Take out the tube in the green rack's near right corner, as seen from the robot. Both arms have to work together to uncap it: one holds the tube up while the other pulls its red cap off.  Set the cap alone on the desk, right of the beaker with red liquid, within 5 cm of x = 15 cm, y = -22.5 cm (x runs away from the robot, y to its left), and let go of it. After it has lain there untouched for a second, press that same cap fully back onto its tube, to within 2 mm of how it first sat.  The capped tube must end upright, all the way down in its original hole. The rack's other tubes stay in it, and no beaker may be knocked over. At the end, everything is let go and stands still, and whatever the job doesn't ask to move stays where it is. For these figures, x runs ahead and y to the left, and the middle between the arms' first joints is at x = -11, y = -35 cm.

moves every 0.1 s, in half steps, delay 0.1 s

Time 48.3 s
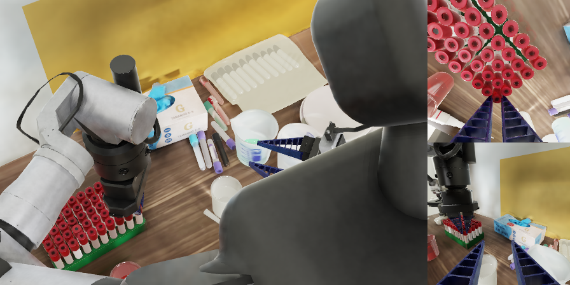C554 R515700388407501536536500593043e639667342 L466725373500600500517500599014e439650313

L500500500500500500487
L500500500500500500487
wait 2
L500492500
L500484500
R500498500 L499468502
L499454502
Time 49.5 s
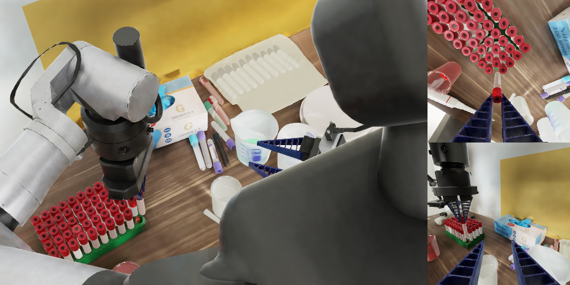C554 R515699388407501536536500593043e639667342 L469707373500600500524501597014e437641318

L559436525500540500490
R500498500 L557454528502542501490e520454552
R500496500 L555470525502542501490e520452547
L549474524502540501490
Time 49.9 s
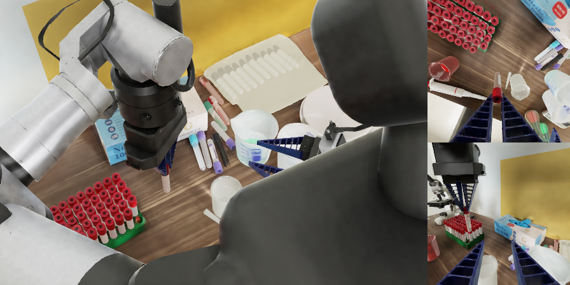C554 R515699388407501536536500593043e639667342 L483696379500600500555500584014e443633329

L554482522500540500490
R499498502 L553486524500540500490
R499496502 L551490523500540500490e535462541
L551492523500540500490e536456539
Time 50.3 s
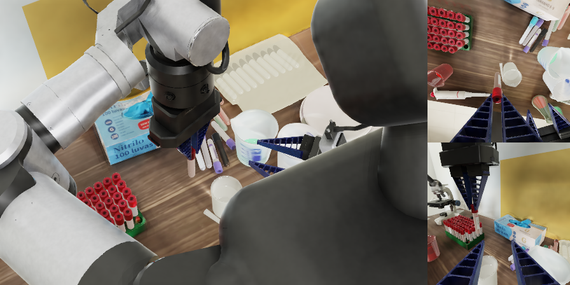C554 R515698388407501536536500593043e639667342 L493694383501600500574499567014e449629337

L547492527501540503490
R500498500 L550496525500540500490
R495498502 L543498521500534500490
R488498505 L536500517500530500490e535478523
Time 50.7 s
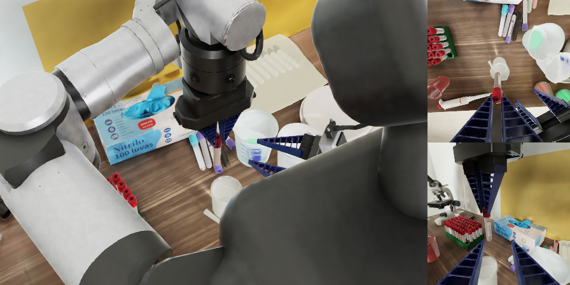C554 R514698388407501536536500593043e638667342 L502693387501600500590499543014e456624343

R476498510 L529500513500524500490e528474520
R469498515 L521500511501518503490
R465498515 L514500508499512502490
R465500515 L511500506500508500490
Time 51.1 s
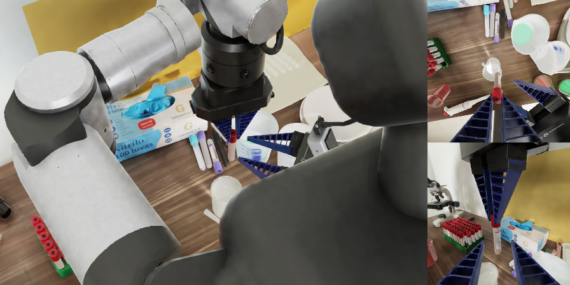C554 R508698390407501536536500593043e634671342 L507693390500600500595500530014e461621347

R473498513 L505500503
R482498508 Le502484501
R493500505 Le502482501
R496500503 L496498503
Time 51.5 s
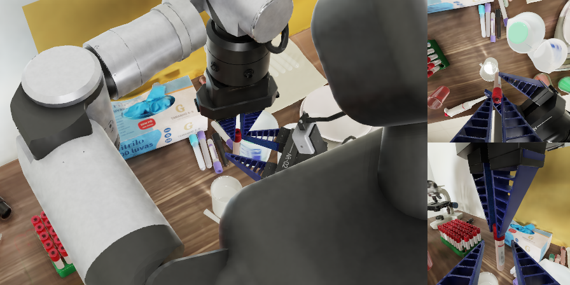C554 R505698391407501536536500593043e631673342 L508693390500600500596500529014e462620347

hold
hold
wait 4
R501500503502500501460
R502500505502500501460
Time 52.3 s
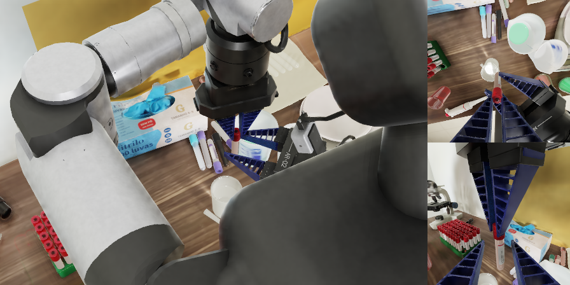C554 R505698392407500536536500593028e631673343 L508693390500600500596500529014e462619347

R501500503500500500473
R502500501499500502491
R502500501499500502491
R500500500500500500491
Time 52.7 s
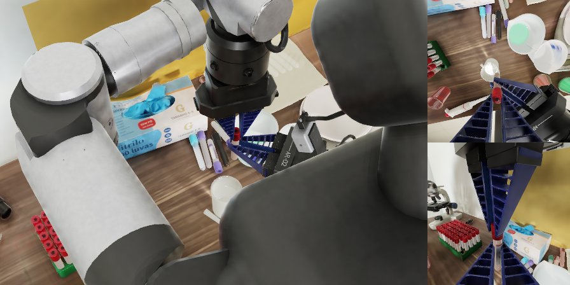C554 R505698392407500536536500593011e631673343 L508693390500600500596500529014e462619347

hold
hold
L501494498
L501488498
L500476500
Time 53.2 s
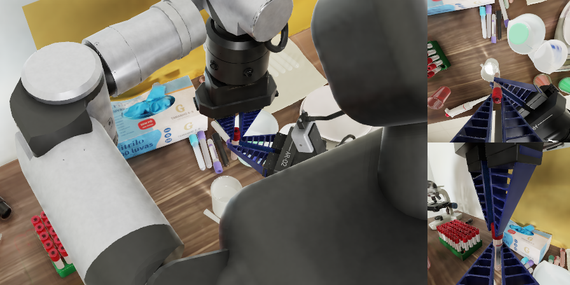C554 R505698392407500536536500593011e631673343 L508692390500600500596500528014e461617347

L500466500
L486468479e477466488
L474474459e457466475
L455494431
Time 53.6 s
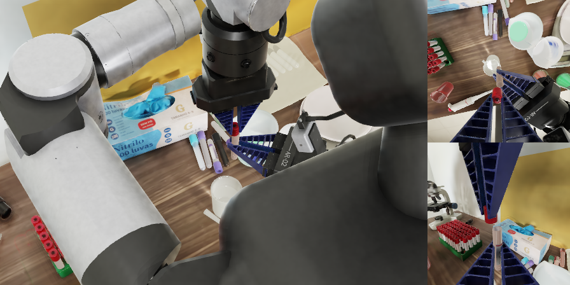C554 R505698392407500536536500593011e631673343 L505686386500600500596500529014e457614343

L448510411
L445530403
L448544406
L454564416
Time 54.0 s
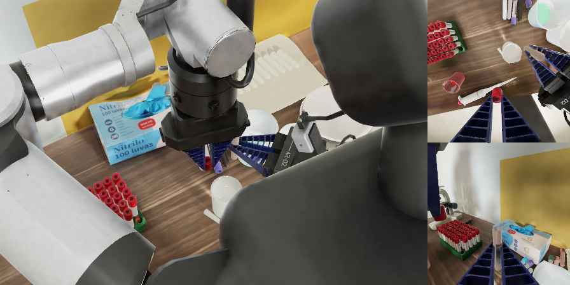C554 R505698392407500536536500593011e631673343 L492692366500600501596500529014e442615331

L459578424
L470594438
L476602451
L487610466e493572476
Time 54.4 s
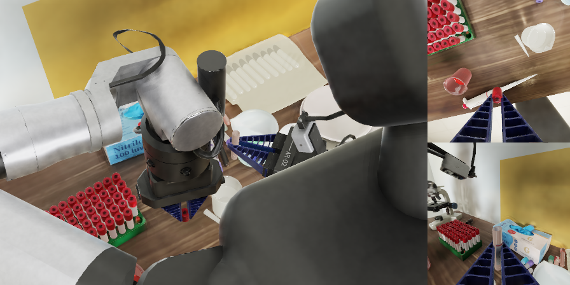C554 R505698392407500536536500593011e631673343 L487709357500600501596500528014e436623323

L490612476e501580480
L500604484
L498592490
L500574496
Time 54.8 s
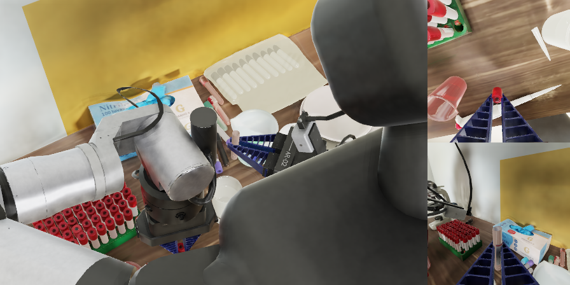C554 R505698392407500536536500593011e631673343 L485730354500600501596500528014e436635320

L500560496
L501540498
L499528497
L500518500
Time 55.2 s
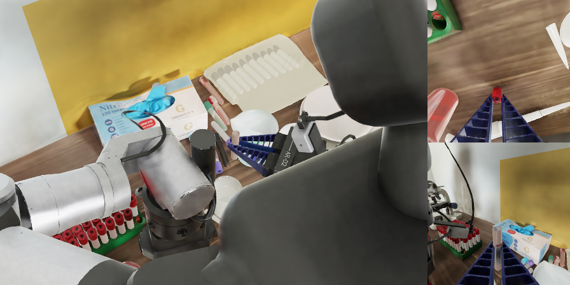C554 R505698392407500536536500593011e631673343 L485739353500600500596500529014e438640320

L503512499
L503506499
hold
hold
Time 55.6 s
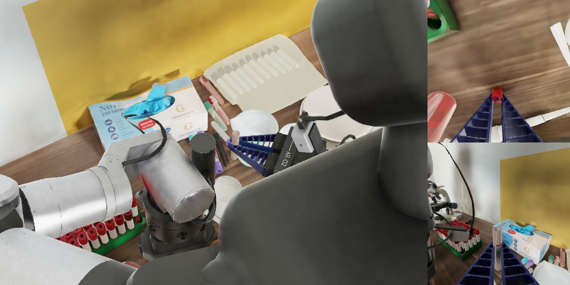C554 R505698392407500536536500593011e631673343 L485740353500600500596500529014e438641320

hold
L502500501500500500525
L502500501500500500525
L500500500500500500519
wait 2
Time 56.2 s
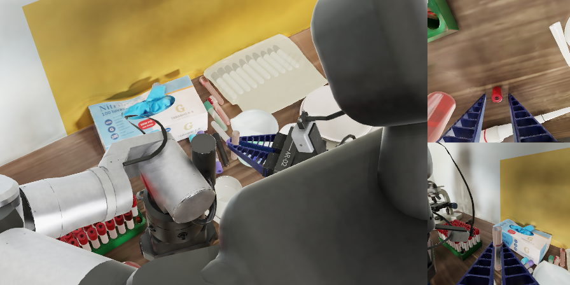C554 R505698392407500536536500593011e631673343 L485740353500600500596500529037e438641320

hold
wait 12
L500500500500500500463
L500500500500500500463
L500500500500500500477
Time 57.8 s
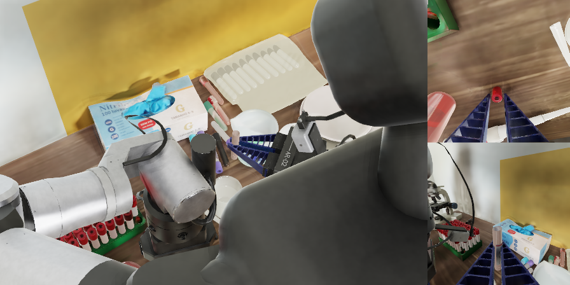C554 R505698392407500536536500593011e631673343 L485740353500600500596500529014e438641320

L500500500500500500487
L500500500500500500487
L500500500500500500487
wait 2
L500476500
L500452500
L504414505
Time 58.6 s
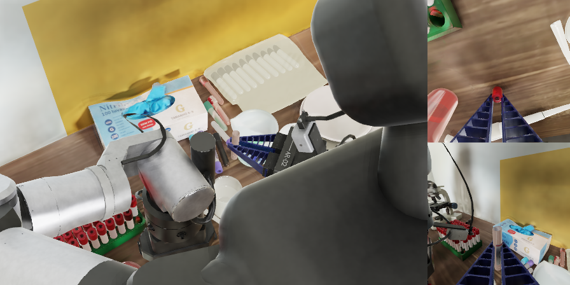C554 R505698392407500536536500593011e631673343 L485733353500600499596500529014e436636319

L504390505
L504380509
L504382509e488452496
L509382516e495456504
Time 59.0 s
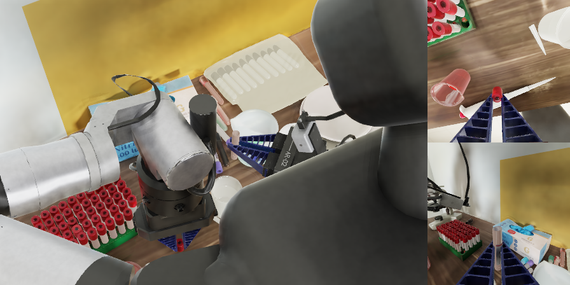C554 R505698392407500536536500593011e631673343 L485713353500600499596501529014e434627320

L513384523
R502500501506500497491 L521390541
R503500504514500494491 L529396552
R503498506525500491491 L544418574
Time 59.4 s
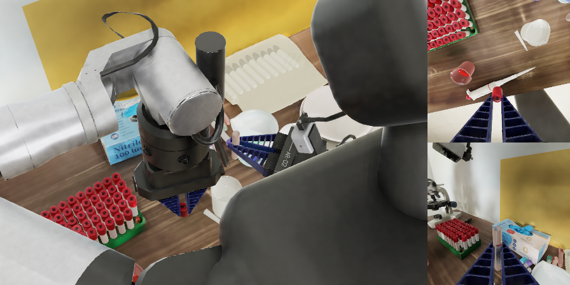C554 R505698393407500536536491593011e630673343 L490688361500600499596500529014e439618328

R502498508534500487491 L552438589
R503498511537500486491 L560466596
R503498511537500486491 L560482600
R504498509529500488491 L551502586e576482557
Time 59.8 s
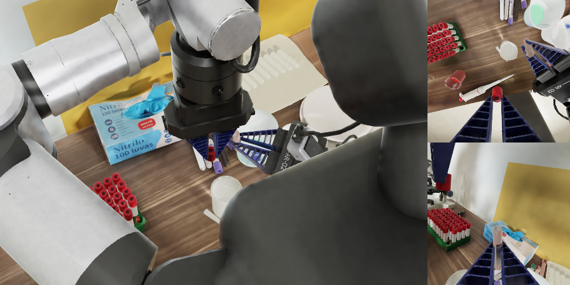C554 R506698394407500536533464587011e630674342 L502682380500600500596500528014e452614340

R503498506520500493491 L542514575e569486544
R501498503509500496491 L529522552
L521524534
L511520517
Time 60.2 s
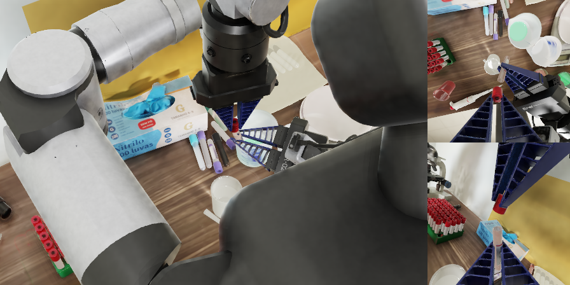C554 R506698395407501536532458585011e630674341 L508686390500600500596500529014e461614346

L505516507
L501510503
L502504501e502492501
Le502490501
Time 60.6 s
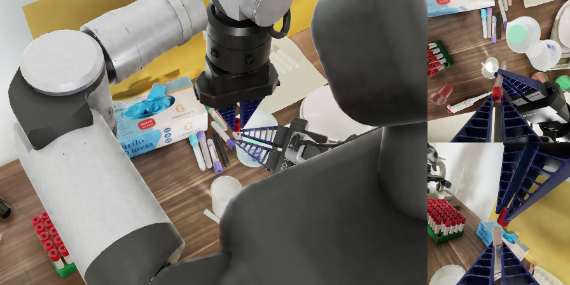C554 R506697395407500536532458585011e630674341 L508688391500600500596500529014e463614347

hold
hold
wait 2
L500506500
L499510502
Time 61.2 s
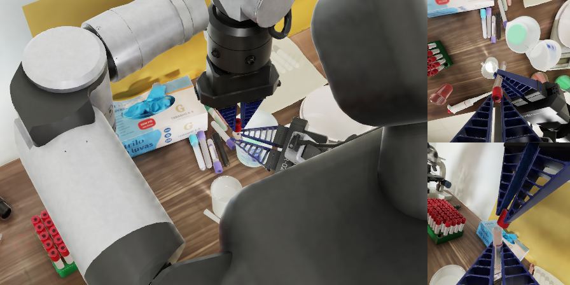C554 R506697395407501536532458585011e630674341 L508688391500600500596500529014e463614347

L498512499
L499510497
L498506495
L498504492
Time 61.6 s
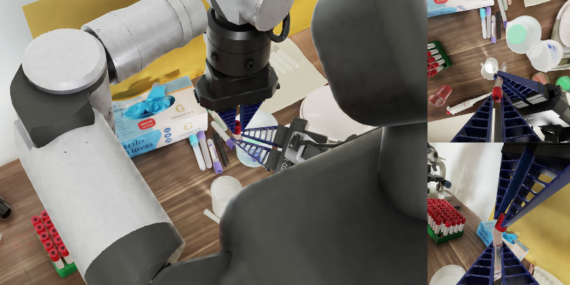C554 R506697395407501536532458585011e630674341 L508689390500600500596500528014e462614347

L497504494
L497504494
R500502496486500506491 L498504495
R498502492470500513491 L497506496
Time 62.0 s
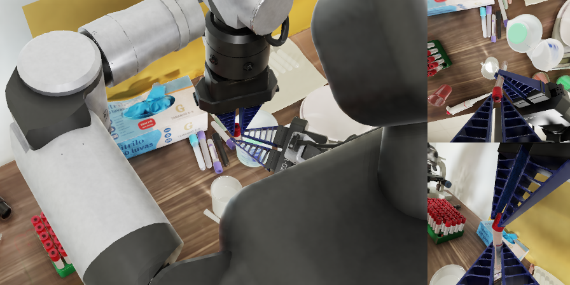C554 R506698394407501536534465588011e630674341 L508690390501600501596499529014e462615347

R498502492465500515491 L499508497
R495502493466500513491 L498508499e502494501
R495500493466500513491 L499510502e504494502
R496498491465500515491 L499510502
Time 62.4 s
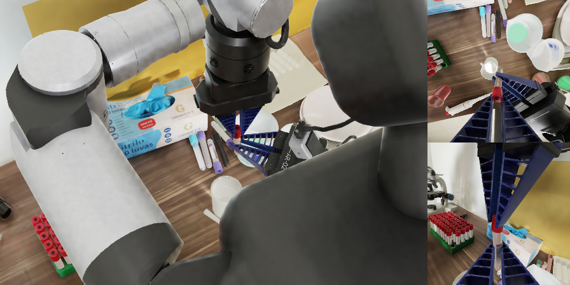C554 R505698393407501536536490593011e630673342 L508691390501600500596499529014e462614347

R498498495479500509491 L499510502
R498498499494498503491 L499510502
L499510502
L497510501
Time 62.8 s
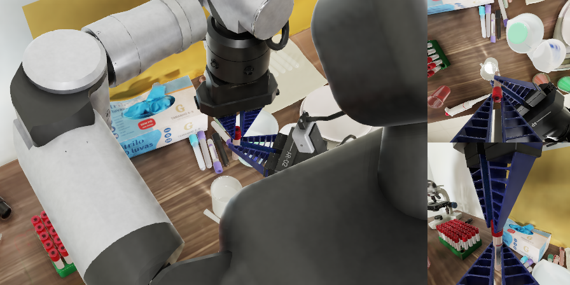C554 R505698392407500536536500593011e631673343 L508692390500600500596500529014e462615347

L498508499
hold
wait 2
R498500499500500500527
R500498500500500500527
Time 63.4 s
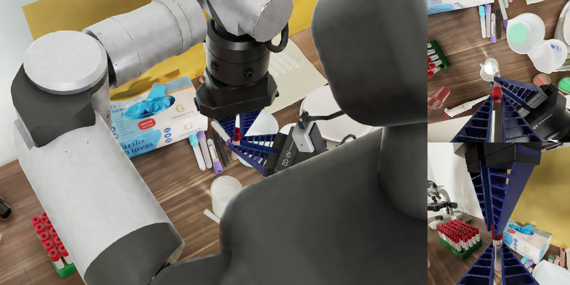C554 R505698392407500536536500593024e631673344 L508693390500600500596500529014e462615347

R500498500500500500520
hold
hold
hold
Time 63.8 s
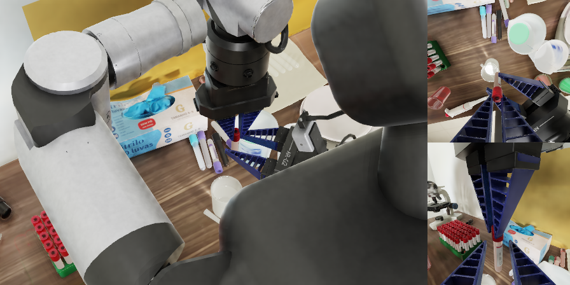C554 R505698392407500536536500593036e632672344 L508693390500600500596500529014e462615347

hold
R520502493
R538502484
R551504477 L490500497500492500490
R553500476 L480500491500484500490
R545502479 L457500484500470500490
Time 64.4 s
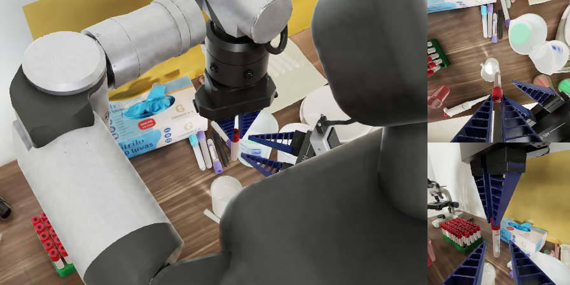C554 R514698389407500536536500593036e637668343 L506693389500600500594500534014e460615346

R537502481 L444502477500460500490
R520500488 L437504473500456500490
R507502495 L438504471500456500490
L437504473500456500490
